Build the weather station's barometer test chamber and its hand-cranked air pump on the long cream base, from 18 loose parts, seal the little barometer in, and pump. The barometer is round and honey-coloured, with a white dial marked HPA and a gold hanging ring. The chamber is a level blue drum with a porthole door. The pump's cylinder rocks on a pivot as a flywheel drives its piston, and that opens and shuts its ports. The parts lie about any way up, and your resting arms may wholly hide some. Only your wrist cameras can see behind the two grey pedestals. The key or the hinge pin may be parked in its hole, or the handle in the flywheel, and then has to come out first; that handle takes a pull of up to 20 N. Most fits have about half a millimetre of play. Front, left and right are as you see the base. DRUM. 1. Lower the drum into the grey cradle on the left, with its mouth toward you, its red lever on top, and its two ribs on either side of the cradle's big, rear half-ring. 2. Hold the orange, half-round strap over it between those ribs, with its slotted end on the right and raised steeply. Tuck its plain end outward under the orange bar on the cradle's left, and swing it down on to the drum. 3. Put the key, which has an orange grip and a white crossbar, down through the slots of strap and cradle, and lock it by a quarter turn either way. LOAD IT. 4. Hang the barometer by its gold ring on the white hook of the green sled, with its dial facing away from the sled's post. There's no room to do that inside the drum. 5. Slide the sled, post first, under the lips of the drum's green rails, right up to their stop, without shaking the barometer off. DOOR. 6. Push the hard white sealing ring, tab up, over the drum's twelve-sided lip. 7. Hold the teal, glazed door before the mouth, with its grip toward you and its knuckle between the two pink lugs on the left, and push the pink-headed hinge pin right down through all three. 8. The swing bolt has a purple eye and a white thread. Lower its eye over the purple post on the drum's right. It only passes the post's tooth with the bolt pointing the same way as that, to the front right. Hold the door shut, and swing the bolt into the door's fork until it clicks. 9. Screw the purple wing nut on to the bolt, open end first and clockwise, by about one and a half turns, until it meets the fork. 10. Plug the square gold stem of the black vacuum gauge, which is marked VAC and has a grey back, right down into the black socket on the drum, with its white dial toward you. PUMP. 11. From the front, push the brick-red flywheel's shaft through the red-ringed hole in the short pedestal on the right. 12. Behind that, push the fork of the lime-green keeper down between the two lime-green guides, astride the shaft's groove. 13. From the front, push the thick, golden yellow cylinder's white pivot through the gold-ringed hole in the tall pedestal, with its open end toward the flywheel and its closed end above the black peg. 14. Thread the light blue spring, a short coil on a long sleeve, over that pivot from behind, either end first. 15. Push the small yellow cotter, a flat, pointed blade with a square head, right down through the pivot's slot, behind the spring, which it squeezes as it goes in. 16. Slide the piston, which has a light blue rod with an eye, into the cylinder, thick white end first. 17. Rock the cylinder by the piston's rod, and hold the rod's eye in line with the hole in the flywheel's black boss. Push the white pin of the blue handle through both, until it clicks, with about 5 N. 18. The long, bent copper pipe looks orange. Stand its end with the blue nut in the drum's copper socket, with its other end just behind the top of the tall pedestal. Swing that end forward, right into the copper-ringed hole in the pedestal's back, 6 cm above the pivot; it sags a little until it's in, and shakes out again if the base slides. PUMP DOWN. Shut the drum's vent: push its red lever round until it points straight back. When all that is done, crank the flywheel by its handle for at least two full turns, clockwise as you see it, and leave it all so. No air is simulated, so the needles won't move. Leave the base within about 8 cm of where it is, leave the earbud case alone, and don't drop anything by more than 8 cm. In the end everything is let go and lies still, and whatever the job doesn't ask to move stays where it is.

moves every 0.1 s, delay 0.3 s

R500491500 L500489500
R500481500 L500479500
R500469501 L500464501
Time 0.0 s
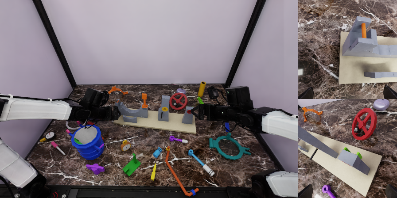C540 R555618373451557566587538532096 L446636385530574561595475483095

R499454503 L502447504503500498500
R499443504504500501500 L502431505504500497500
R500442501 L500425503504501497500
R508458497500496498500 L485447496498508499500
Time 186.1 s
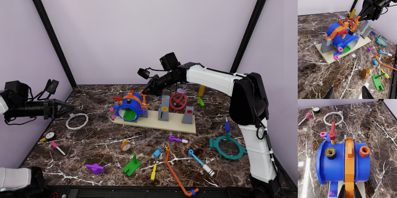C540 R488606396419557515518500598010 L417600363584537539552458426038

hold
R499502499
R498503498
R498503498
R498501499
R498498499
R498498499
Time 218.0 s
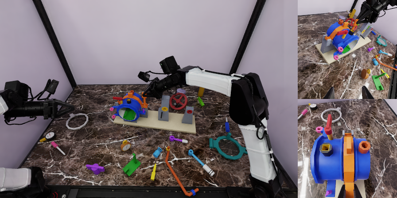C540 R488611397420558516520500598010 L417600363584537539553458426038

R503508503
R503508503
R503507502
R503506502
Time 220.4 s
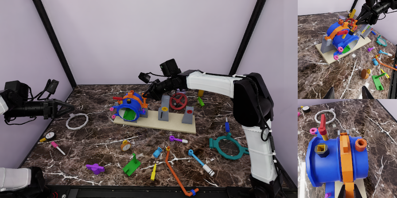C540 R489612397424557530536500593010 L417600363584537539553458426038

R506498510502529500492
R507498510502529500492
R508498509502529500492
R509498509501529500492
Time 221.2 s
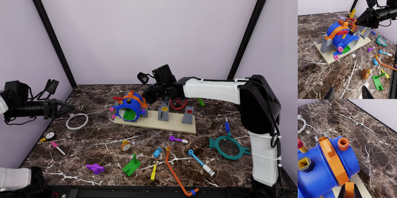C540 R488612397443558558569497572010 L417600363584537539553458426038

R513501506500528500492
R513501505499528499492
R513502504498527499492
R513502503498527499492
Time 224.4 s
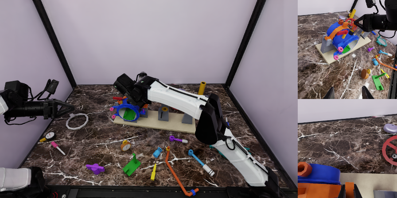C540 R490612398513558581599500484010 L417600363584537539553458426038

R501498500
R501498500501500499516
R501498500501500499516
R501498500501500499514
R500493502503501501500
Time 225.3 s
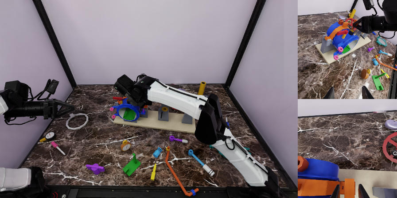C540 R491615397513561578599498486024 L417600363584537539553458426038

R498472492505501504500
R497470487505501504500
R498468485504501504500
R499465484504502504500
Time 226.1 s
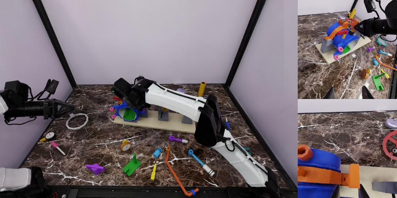C540 R488612392512560579599497487024 L417600363584537539553458426038

R504482496503502503500
R504485498503502503500
R503482498503502504500
R503482498503502504500
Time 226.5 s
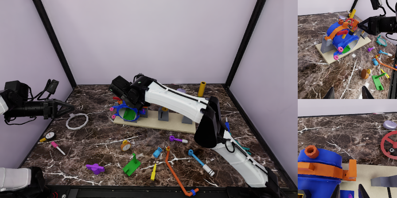C540 R489611390513560579599496487024 L417600363584537539553458426038

R503482498503502504500
R502483498503501503500
R502487498
R501495499
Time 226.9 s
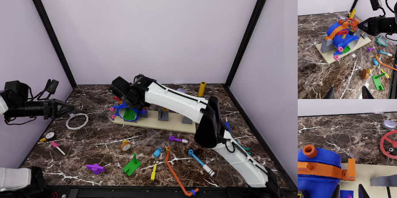C540 R489610390513559580599498486024 L417600363584537539553458426038

R500503500
R499508501
R498509501
R498508501
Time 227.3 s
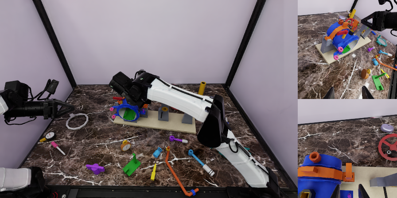C540 R490604389512557581599501485024 L417600363584537539553458426038

R498508501
R498508501
R498508501
R498507501
R498507501
R508496500498500499500 L506496500497502501500
R519484499497500498500 L511491500494503503500
R527475497496500498500 L515488500492504504500
R539471501492498498500 L518494500489504506500
R548467505489497499500 L520506499485504507500
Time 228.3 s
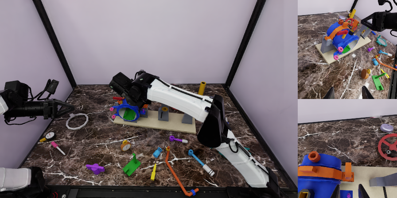C540 R490606389512557581599500485024 L417599363585537538552458426038

R555467511487496499500 L521515498482503508500
R555474513485494500500 L521518498482503510500
R552485509483492499500 L520517498484502511500
R547494504481489499500 L520516498485502512500
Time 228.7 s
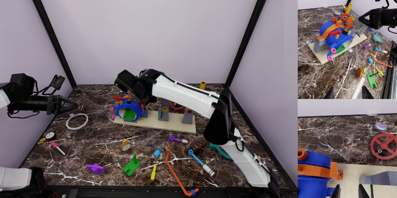C540 R500602391515563576599495486024 L424598362585544528549453426038

R545495500482488501500 L521517497486501513500
R545494497482487503500 L521518497486501514500
R544492496483486505500 L521518497487501515500
R541487495485485508500 L521518497488500516500
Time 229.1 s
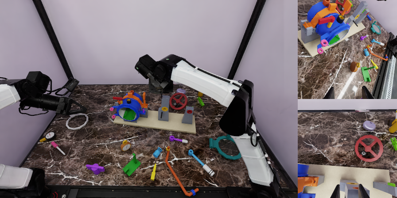C540 R516601395514574566599490490024 L431603360582555516549448430038

R540489492486484509500 L521519496489500517500
R537491490487484510500 L521519494490500517500
R535490487488483512500 L522519493492499518500
R533489485490482515500 L523519492493499519500
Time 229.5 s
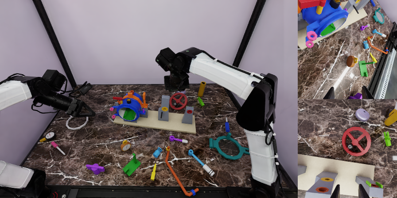C540 R533602395509585552600490499024 L440608357575566505552446434038

R529489483491482515500 L522517493495498518500
R528487480494481517500 L524518492497498520500
R526485478496480519500 L525519491498497521500
R520487478497481518500 L523517492499497519500
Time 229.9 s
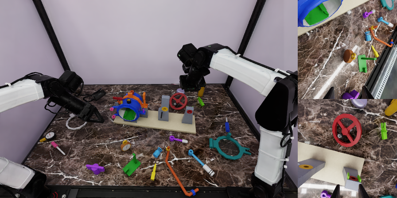C540 R547604391497592540600499510024 L448614352564577496557449436038

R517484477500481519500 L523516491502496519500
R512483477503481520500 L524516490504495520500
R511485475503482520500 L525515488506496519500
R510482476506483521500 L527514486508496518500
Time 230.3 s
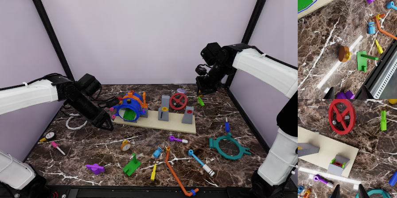C540 R559603386482593533597512519024 L456619347550586491563457436038

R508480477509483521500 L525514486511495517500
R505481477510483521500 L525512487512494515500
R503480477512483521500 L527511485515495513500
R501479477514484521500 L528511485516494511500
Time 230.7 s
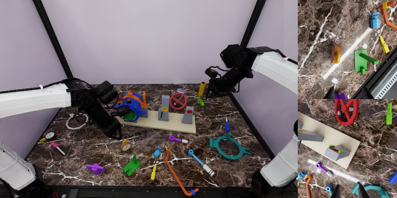C540 R567603379466589531592525529024 L465625339534594493568470433038

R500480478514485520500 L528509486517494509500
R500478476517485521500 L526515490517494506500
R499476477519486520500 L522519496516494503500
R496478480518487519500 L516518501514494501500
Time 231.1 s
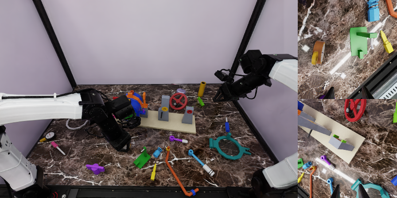C540 R572603372452581533585535539024 L472630328522598500569485429038

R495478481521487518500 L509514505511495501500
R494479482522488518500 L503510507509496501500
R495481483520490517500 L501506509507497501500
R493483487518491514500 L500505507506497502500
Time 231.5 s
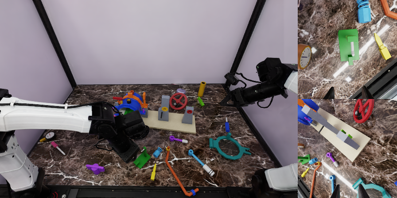C540 R575601365439569539577540550024 L478634325520598510571493430038

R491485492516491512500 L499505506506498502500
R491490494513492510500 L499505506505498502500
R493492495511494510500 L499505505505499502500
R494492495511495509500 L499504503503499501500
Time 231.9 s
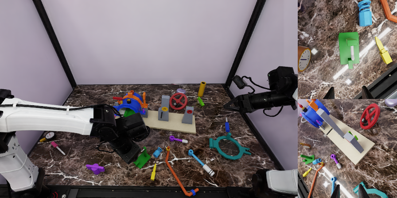C540 R575601361433560544572540557024 L479634326520597512572494431038

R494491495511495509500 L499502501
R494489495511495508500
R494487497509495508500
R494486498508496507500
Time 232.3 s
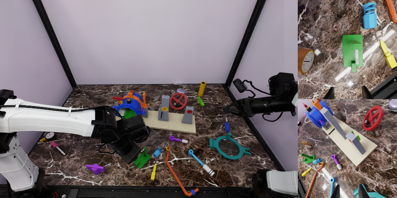C540 R575604360430556545570539559024 L478636327518597516573498432038

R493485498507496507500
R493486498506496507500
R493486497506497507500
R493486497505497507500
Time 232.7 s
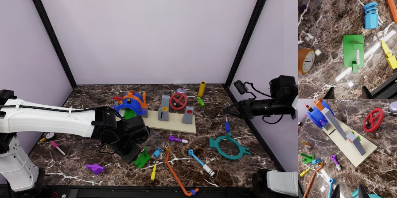C540 R576604360430554546569538561024 L478636327518597517573498432038

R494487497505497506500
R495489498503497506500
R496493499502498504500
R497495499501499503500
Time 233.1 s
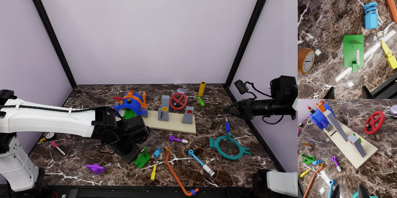C540 R575602360428551547568537563024 L478636327518597517573498432038

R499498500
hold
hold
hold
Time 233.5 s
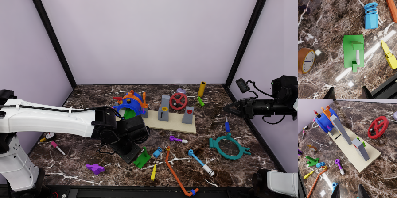C540 R574600360425547547565539565024 L478636327518597517573498432038

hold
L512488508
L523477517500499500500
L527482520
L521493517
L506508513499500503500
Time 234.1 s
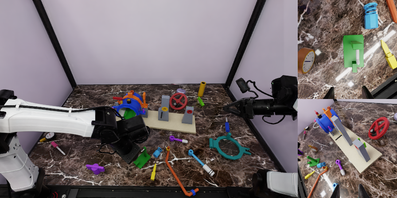C540 R574600360425546547565539566024 L481634327519597517573498432038

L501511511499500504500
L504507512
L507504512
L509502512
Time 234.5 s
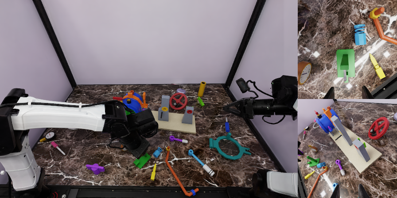C540 R574600360425546547565539565024 L486634330518597517574498432038

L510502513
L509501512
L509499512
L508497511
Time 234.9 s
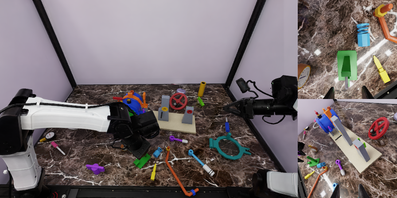C540 R574600360425546547565539565024 L487636331516597516574499432038

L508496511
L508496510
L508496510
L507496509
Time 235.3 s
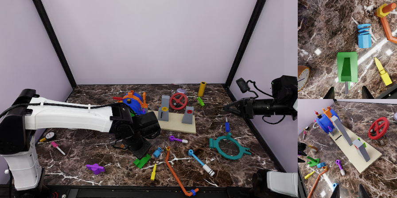C540 R574600360425547547565539565024 L487637331516597516574499432038

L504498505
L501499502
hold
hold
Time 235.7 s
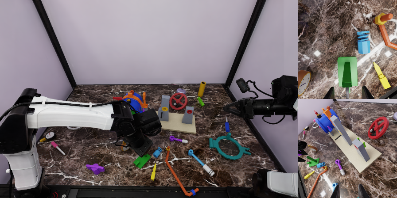C540 R574600360425547547565539565024 L489635334518597517574498432038

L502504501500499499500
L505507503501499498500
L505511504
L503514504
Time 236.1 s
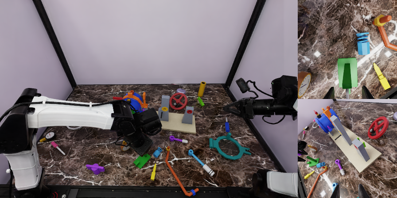C540 R574600360425547547565539565024 L489635334519597517573498432038

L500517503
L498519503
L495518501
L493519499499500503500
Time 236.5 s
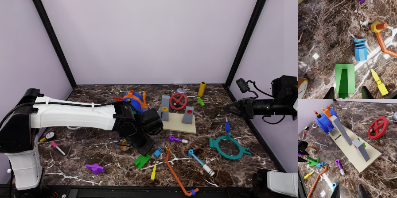C540 R574600360425547547565539565024 L492637335522596518573496432038

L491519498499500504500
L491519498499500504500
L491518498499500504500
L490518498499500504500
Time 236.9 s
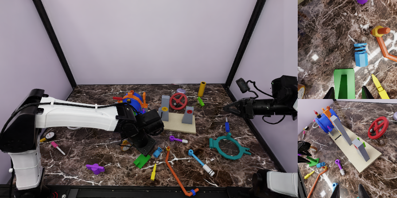C540 R574600360425547547565539565024 L493639336522596518573496432038

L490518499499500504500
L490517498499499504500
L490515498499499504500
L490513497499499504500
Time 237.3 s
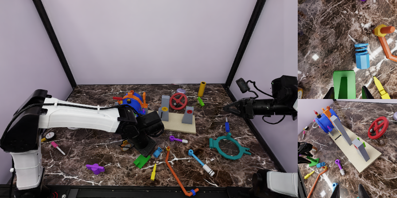C540 R574600360425547547565539565024 L493642336522596518573496432038

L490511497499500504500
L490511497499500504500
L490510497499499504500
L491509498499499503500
